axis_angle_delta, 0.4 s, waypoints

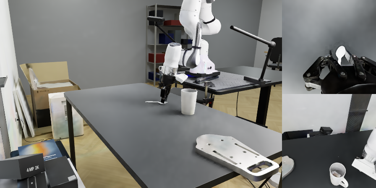R 452 157 24, 8 -13 -99, 82 58 -1, 47. Camera 1274 1206 417, -51 -82 -26, -85 53 0

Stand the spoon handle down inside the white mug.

position: 0.5 0.4 -0.5; rotation: 0.89 0.45 -0.01 1.1; gripper: 4.7
